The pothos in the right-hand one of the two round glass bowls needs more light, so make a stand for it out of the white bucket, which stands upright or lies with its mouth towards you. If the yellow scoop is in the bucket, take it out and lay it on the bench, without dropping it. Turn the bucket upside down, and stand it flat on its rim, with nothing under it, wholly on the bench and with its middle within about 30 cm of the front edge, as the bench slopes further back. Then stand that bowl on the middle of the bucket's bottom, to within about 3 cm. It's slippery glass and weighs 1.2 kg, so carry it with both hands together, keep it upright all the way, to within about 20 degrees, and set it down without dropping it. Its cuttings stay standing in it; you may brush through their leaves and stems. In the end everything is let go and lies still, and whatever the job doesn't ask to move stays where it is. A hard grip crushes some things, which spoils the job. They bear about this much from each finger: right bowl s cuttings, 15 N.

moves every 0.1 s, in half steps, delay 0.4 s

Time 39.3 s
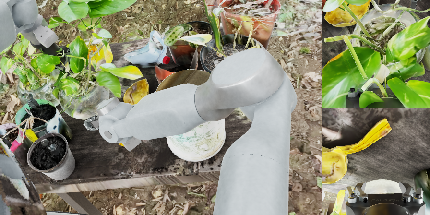C553 R412704395452565559423500437077e523610329 L393693423511599501432508427000e369590338

R485440543513504507500 L535512480496506494500
R485440541513502509500 L533512478494508494500
R483440539511502509500 L531514478494506496500
R485440541513502509500 L533514478494506496500
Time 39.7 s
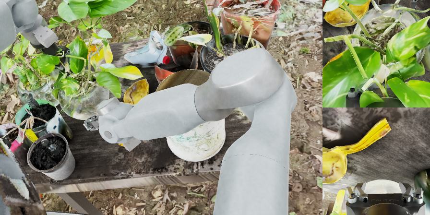C553 R412704395452565559423500437077e523610329 L392694423510599501432508427000e369590338

R485440543513504507500 L535512480496506494500
R485440541513504507500 L535512480496506494500
R483440541513502509500 L533512478494506496500
R483440539511502509500 L530512476494506496500
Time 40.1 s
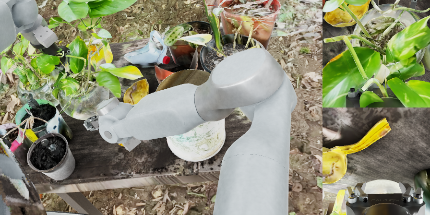C553 R412704395452565559423500437077e523610329 L392694423510599501432508427000e369590338

R485440541511502509500 L533512478494506496500
R485440541513504507500 L535512480496506494500
R485440541513504507500 L535512480496506494500
R485440541513502509500 L533512478494506496500
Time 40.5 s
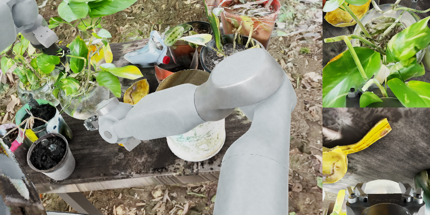C553 R412704395452565559423500437077e523610329 L392693423510599501432508427000e369590338

R483440539511502509500 L530514476494506496500
R485440541513502509500 L533514478494506496500
R485440541513504507500 L533514480494506494500
R485440541513504507500 L533514478494506494500
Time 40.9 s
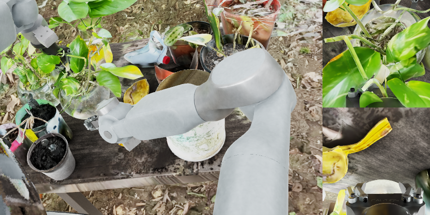C553 R412704396452565559422501437077e523610329 L393693424511599501432508427000e369590338

R483440541513502509500 L533512478494506496500
R483440539511502509500 L533512478494506496500
R485440541513502509500 L533512478496506496500
R485440541513504507500 L535512480496506494500
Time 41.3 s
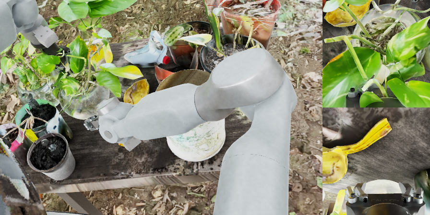C553 R412704396452565559423500437077e523610329 L393693423511599501432508427000e369590338

R485440541513504507500 L535512478494506494500
R483440541513502509500 L533512478494506494500
R483440541511502509500 L533514478494506494500
R485440541511502509500 L533514478494506494500
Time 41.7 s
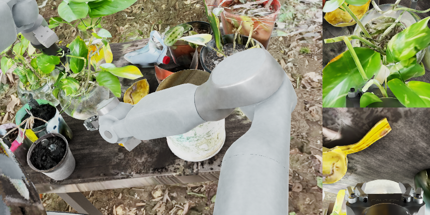C553 R412704395452565559423500437077e523610329 L393694423510599501432508427000e369590338

R485440541513504509500 L533512478494506496500
R485440541513504507500 L535512480496506496500
R485440541513504507500 L535512480496506494500
R483440541513502509500 L533512478494508494500
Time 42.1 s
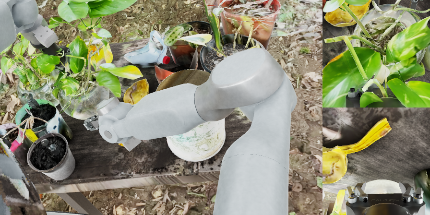C553 R412704395452565559423500437077e523610329 L392694423510599501432508427000e369590338

R483440539513502509500 L530512476494506494500
R485440541513502509500 L533512478494506496500
R485440541513504509500 L535512480494506494500
R485440541513504509500 L535512478494506494500
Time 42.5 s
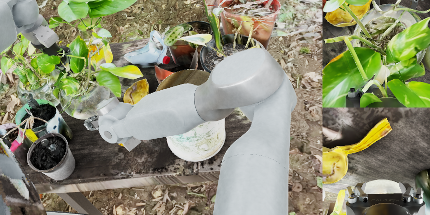C553 R412704396452565559422501437077e523610329 L393694424510599501432508427000e369590338

R485440541513502507500 L533512478496506496500
R485440541513502509500 L533514478496506496500
R485440541513502509500 L533514478494506494500
R485440541513502507500 L533512478494506494500
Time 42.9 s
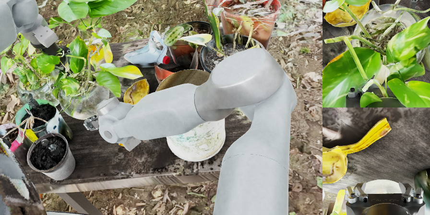C553 R412704395452565559423500437077e523610329 L393693423511599501432508427000e369590338

R485440541513504507500 L533512478494506494500
R485440541513504507500 L533512478494506496500
R485440541513502509500 L533512478494506496500
R485442541511502509500 L533512478494506496500
